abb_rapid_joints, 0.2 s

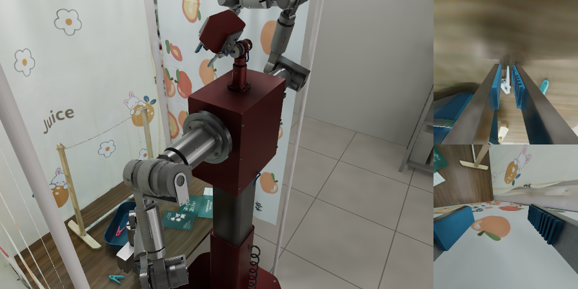R joints -74 -103 -104 119 -156 -48 66, 385 -357 633, 57 2 -82, 82 -3 57, 74. L joints -71 -78 131 -107 9 80 131, 236 305 33, 11 0 -99, -8 100 -1, 14. Camera -437 756 1142, 46 -68 -58, -83 -56 0
T_ROB_R: MoveAbsJ [-73.7,-102.9,-103.8,119.1,-156.4,-48.2,66.0], vmax, fine, tool0;
T_ROB_R: g_MoveTo 74.0;
T_ROB_L: MoveAbsJ [-70.8,-78.2,131.4,-107.0,8.6,80.4,131.3], vmax, fine, tool0;
T_ROB_L: g_MoveTo 14.2;

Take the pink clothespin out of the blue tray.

T_ROB_L: MoveAbsJ [-71.3,-77.6,132.7,-115.3,8.2,89.3,131.7], vmax, fine, tool0;
T_ROB_L: g_MoveTo 13.2;
